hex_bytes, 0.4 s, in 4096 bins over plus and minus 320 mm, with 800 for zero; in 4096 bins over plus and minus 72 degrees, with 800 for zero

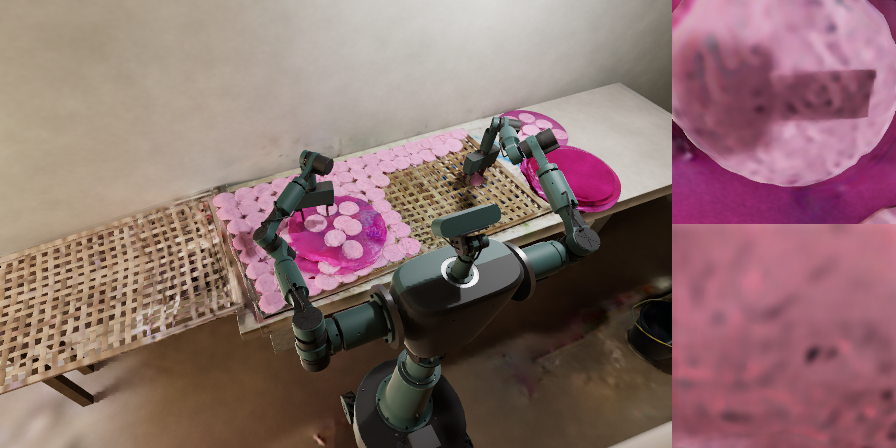R 596 1154 1250, 0 100 0, 86 0 51, 65. L -75 1089 978, 7 100 2, 98 -7 16, 83. Camera 1182, 0 76 65, 100 0 0

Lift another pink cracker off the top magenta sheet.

8008008008008008004177FD8028AF80C8107FE079
